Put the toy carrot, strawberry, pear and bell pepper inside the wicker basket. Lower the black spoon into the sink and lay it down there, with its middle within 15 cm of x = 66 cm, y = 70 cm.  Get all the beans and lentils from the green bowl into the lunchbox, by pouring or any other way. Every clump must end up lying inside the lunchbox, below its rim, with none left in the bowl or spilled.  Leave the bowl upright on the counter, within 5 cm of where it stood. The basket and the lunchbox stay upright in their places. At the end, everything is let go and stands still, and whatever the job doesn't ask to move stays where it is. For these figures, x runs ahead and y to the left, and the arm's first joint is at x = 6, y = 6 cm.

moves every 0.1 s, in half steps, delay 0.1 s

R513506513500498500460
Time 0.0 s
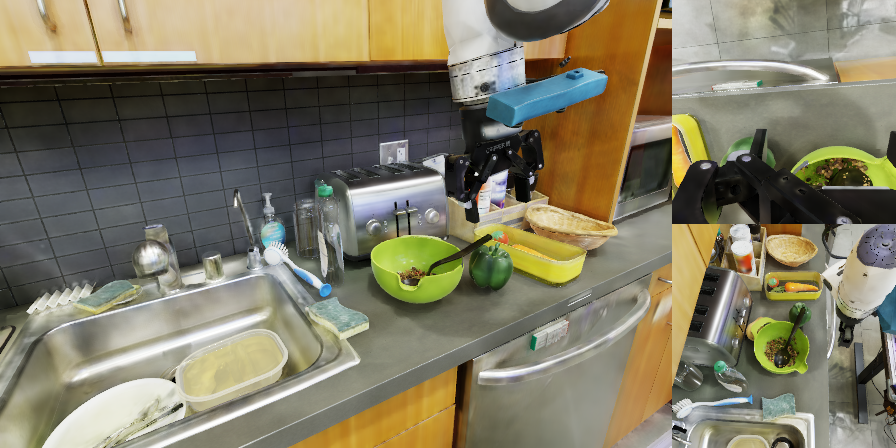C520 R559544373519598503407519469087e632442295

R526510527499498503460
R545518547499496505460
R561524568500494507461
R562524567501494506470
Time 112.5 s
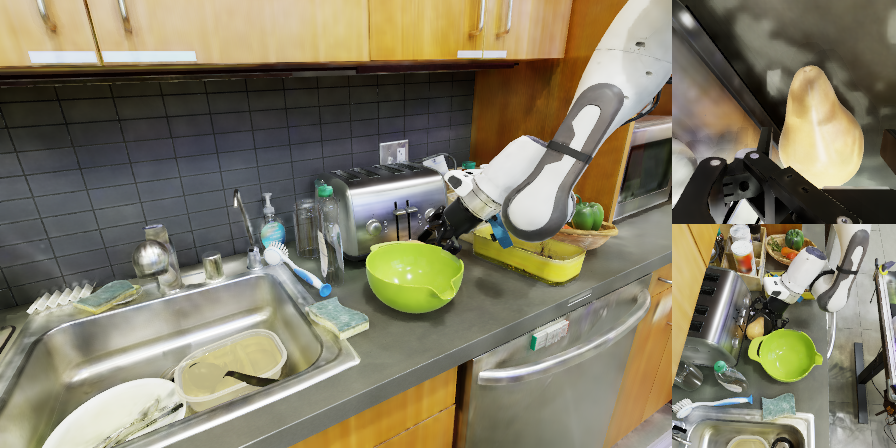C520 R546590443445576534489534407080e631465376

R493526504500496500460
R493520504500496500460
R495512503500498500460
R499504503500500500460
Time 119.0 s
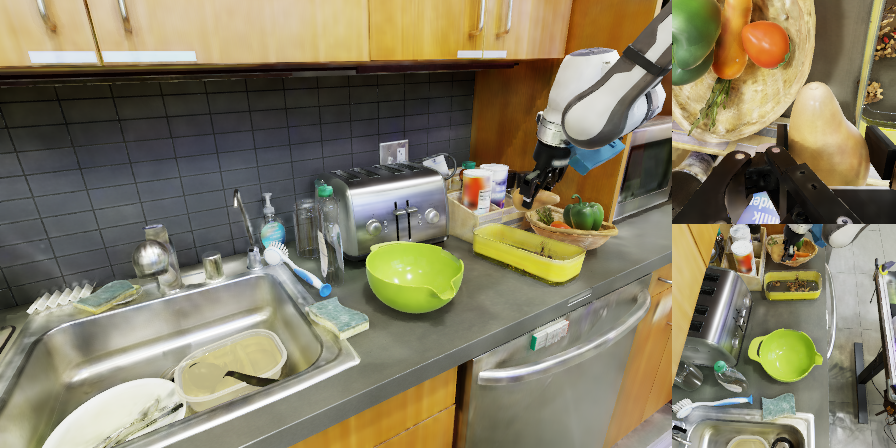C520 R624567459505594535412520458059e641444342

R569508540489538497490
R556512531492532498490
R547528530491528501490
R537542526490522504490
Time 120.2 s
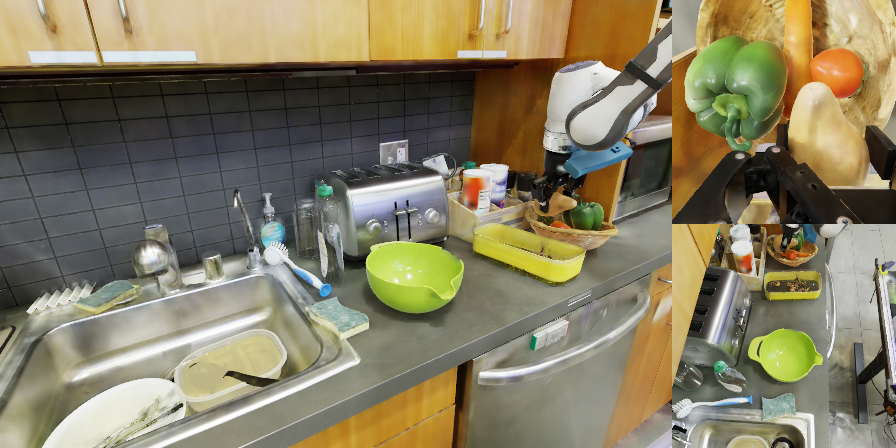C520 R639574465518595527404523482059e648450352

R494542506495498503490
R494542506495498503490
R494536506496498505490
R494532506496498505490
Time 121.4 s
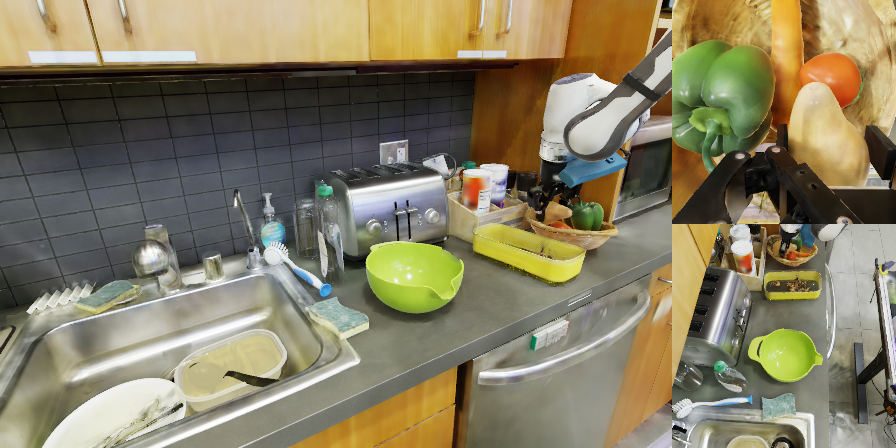C520 R638580466516596524404520482059e651453356

hold
R501496497
R501494497
R501494497
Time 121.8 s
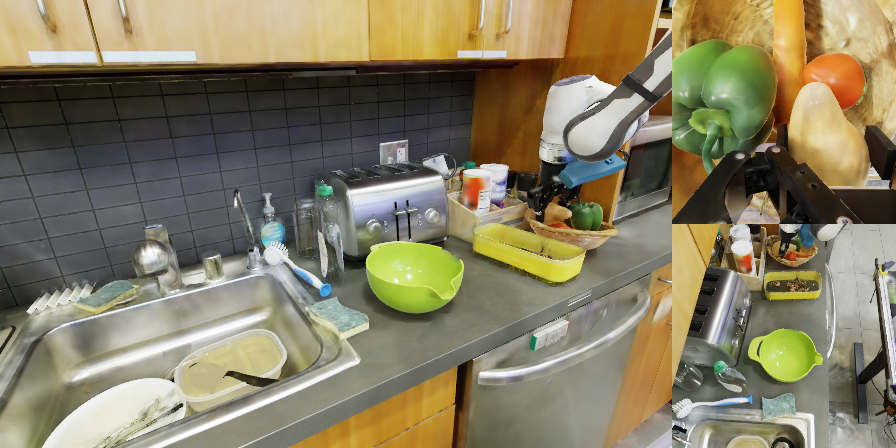C520 R638580466516596524404520482059e652454357

R502496496
R502496496
R502496496
R502496496
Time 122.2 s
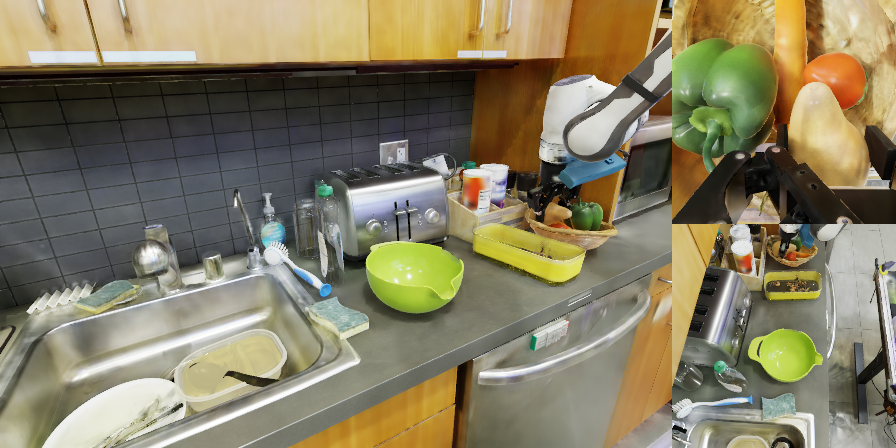C520 R638580466516596524404521481059e652454357

R502496496
R502496496
R502496496
R500498496
R500500496
R499500494
R499502494
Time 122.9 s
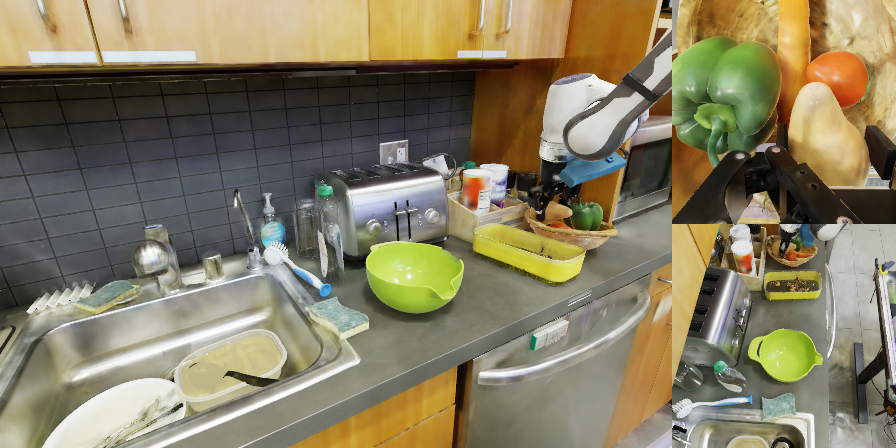C520 R638580466516596524404521481059e651453356

R500502496
hold
hold
hold
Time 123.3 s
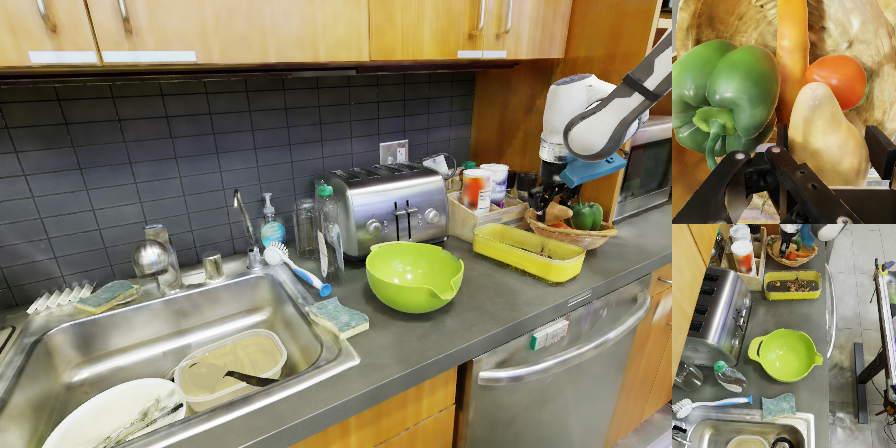C520 R638580466516596524404521481059e651453356

hold
R500500500501500502516
R500500500501500502516
R500500500501500502516
R498498501501500502510
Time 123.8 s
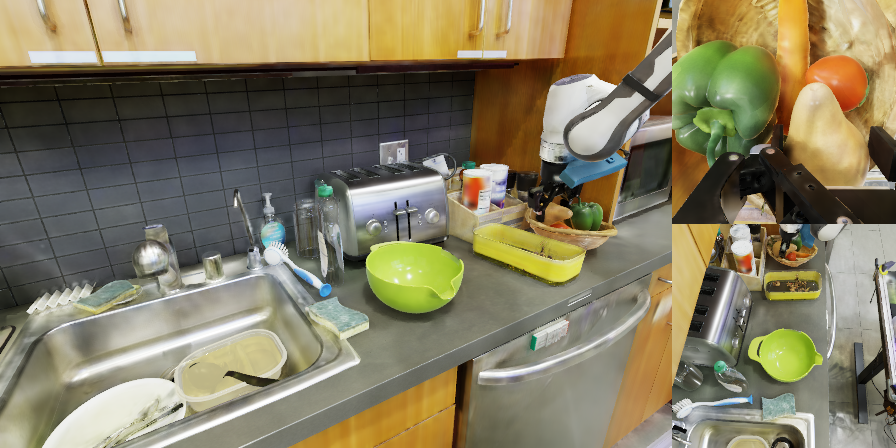C520 R638580466516596524404521481073e651453356

hold
hold
hold
hold
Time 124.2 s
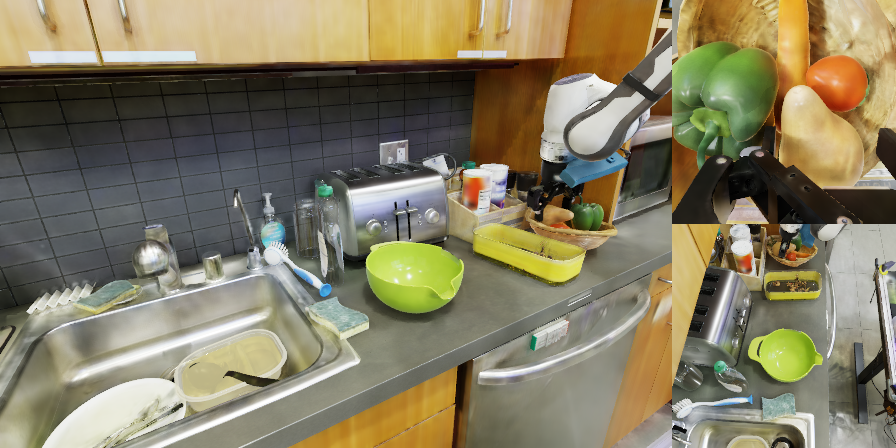C520 R638580466516596524404521481075e651453356

hold
hold
hold
hold
R498490497
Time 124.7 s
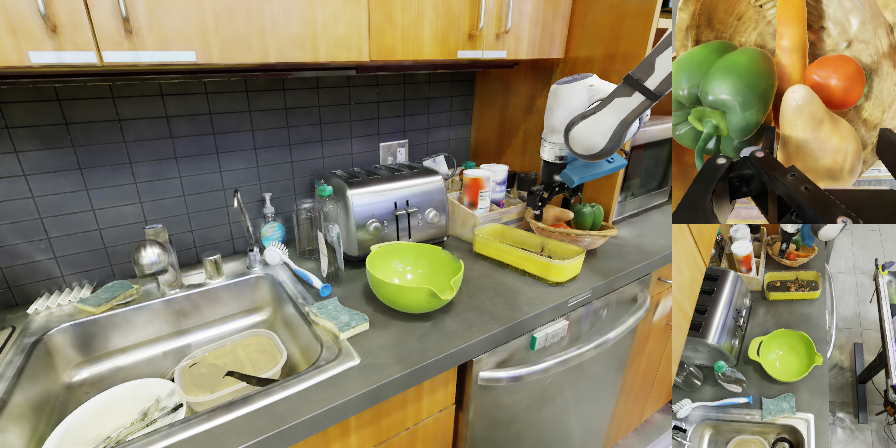C520 R638580466516596524404521481075e651453356

R496478493
R493456488
R492438484
R494424478500500493500
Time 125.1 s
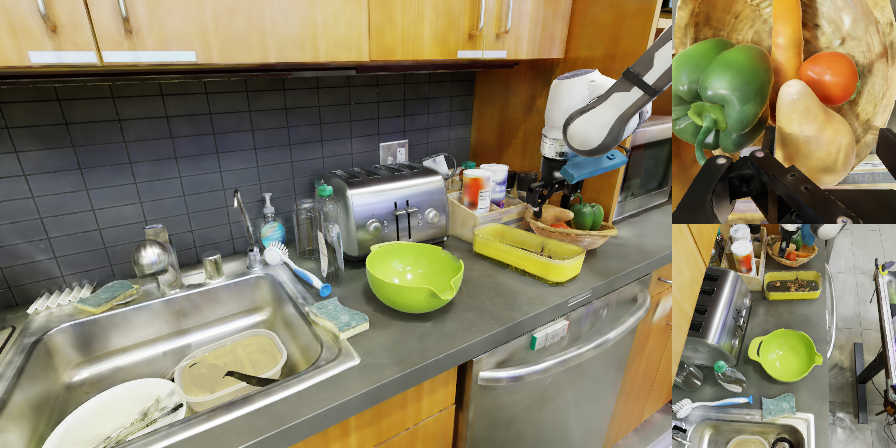C520 R636575465513596525404518481075e649451353

R497418472500500488500
R504426467498500482500
R510434463497502476500
R518446464495502473500
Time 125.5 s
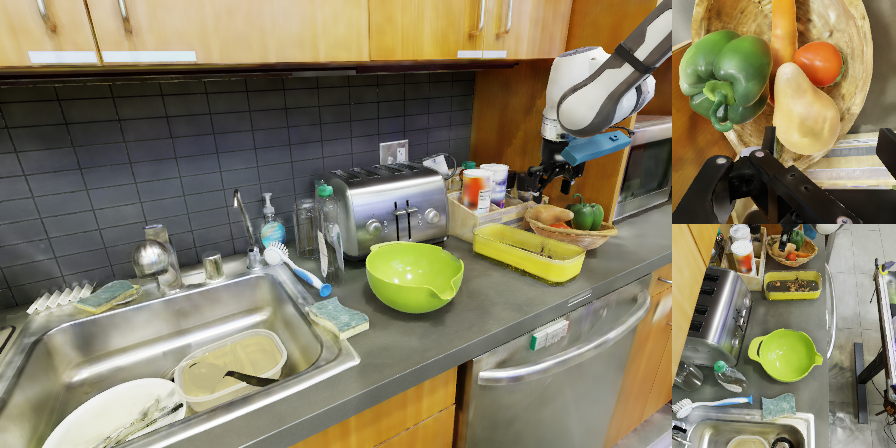C520 R634565463516595526404522480075e640446346

R520452464496502470500
R522446463495502477500
R524440459498502485500
R526436458500502496500
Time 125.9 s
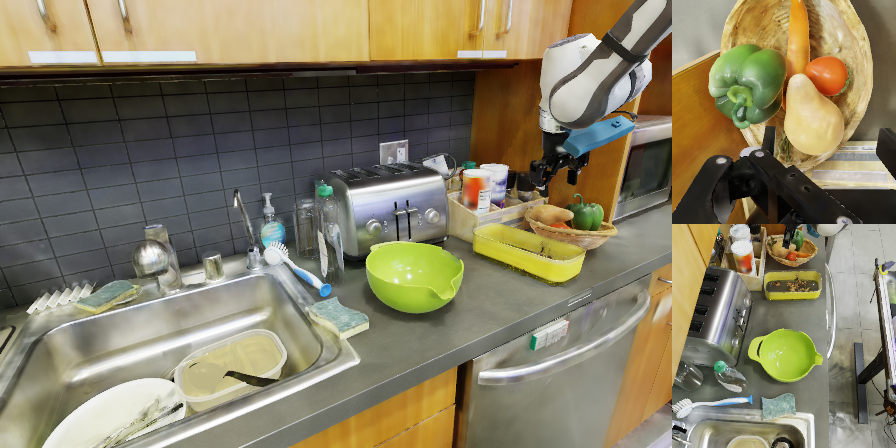C520 R636559458524594524406529480075e628442339

R527432460501502502500
R523434465504500510500
R515438470506500517500
R504456479504498514500
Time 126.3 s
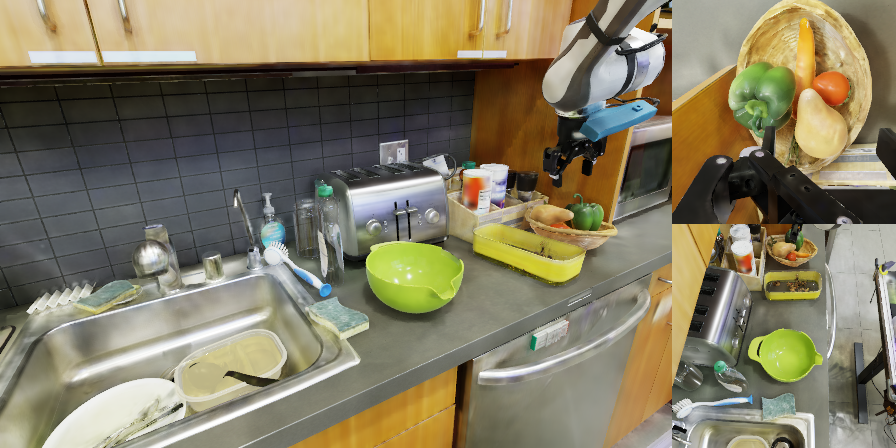C520 R640551452519595524405524482075e615441331

R497474488501498509500
R490490492
R485498495
R485500498
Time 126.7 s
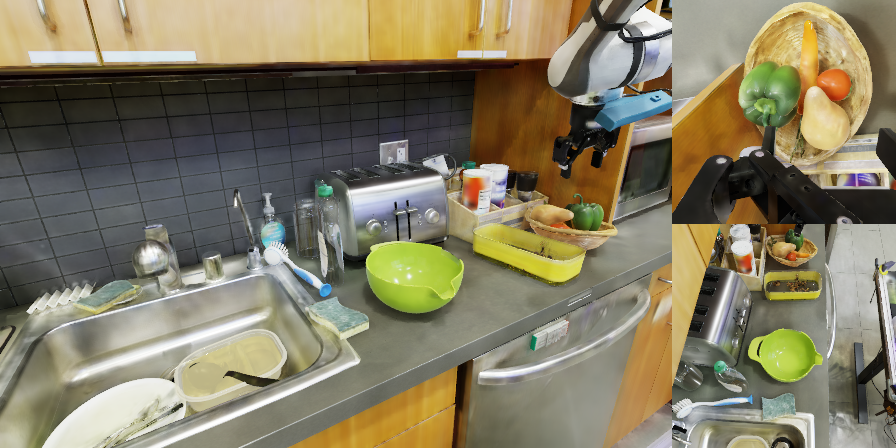C520 R641548451517595526404522482075e612441327

R486498499
R488498500
R491498501
R495498503
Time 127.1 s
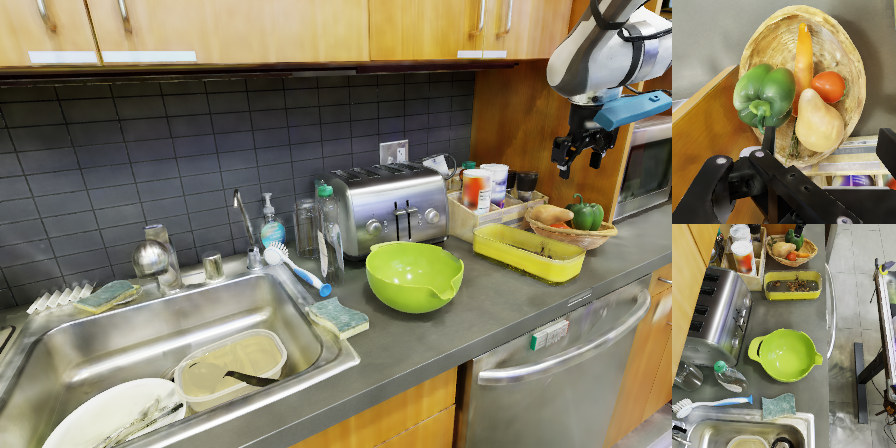C520 R640548450516595525404521481075e612441326

R497498507
R499498505
R499500505
R499502505
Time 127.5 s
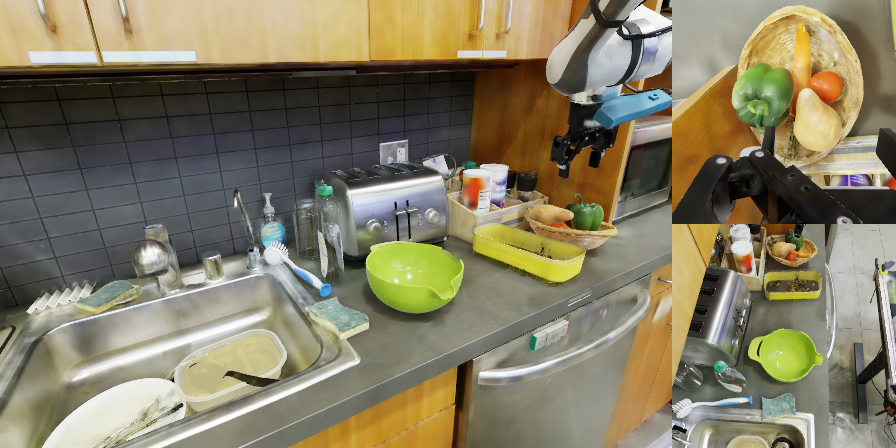C520 R639548450516596525404521481075e612441326

R499502503
hold
hold
hold
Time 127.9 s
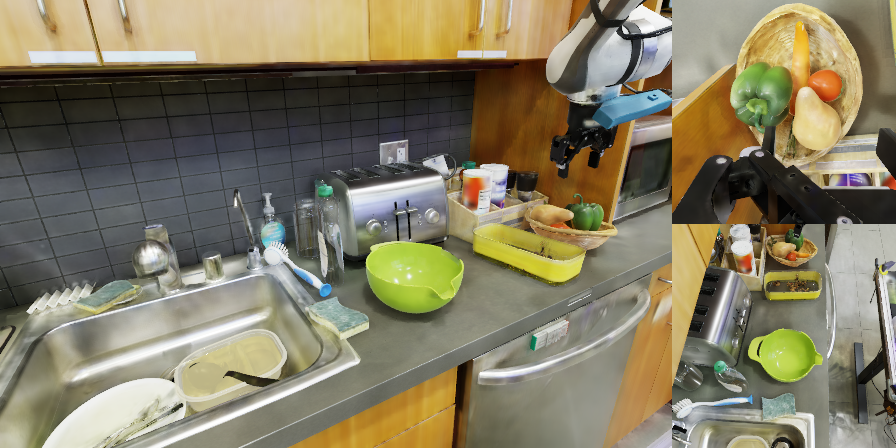C520 R639548451515596524404520481075e613441327

hold
hold
hold
hold
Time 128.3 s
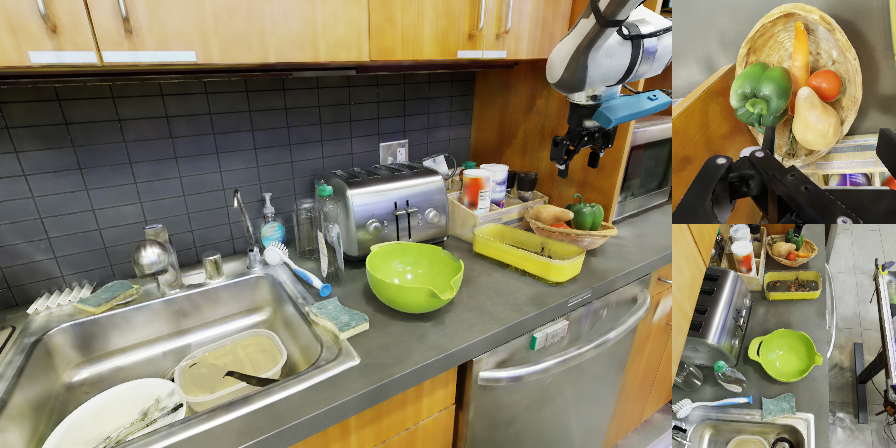C520 R639548451515596524404520481075e613441327

hold
hold
hold
hold
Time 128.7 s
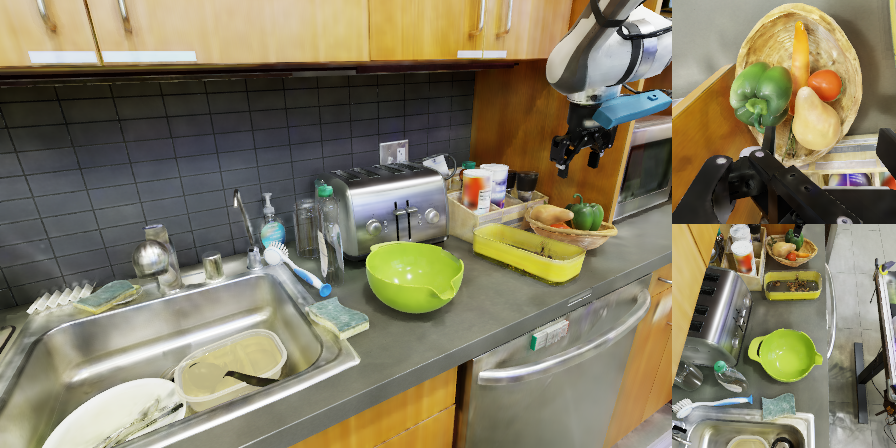C520 R639548451515596524404520481075e613441327

hold
hold
hold
hold
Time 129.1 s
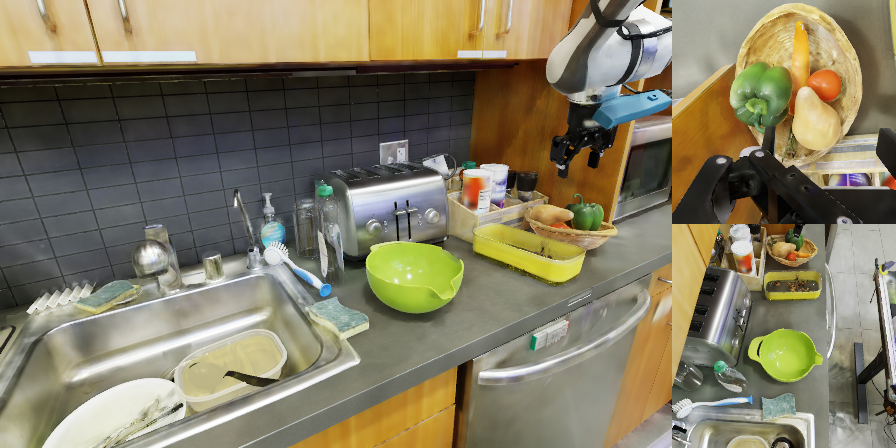C520 R639548451515596524404520481075e613441327

done
